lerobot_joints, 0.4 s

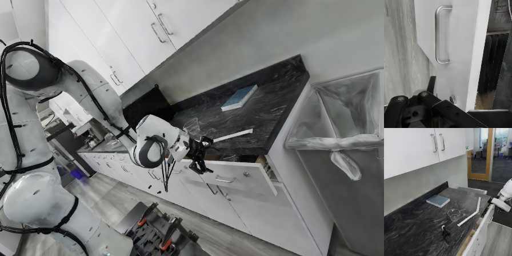R joints -2 24 -11 -154 -8 201 83, 482 -105 -17, 39 -10 -91, 92 7 39, 87. Camera 120 -692 382, 50 81 -30, 62 -58 -53
{"j1.pos": -2.1, "j2.pos": 24.2, "j3.pos": -11.4, "j4.pos": -153.7, "j5.pos": -8.0, "j6.pos": 201.0, "j7.pos": 83.0, "grip.pos": 100}

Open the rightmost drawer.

{"j1.pos": -4.3, "j2.pos": 29.9, "j3.pos": -9.4, "j4.pos": -149.8, "j5.pos": -9.3, "j6.pos": 205.0, "j7.pos": 84.1, "grip.pos": 100}
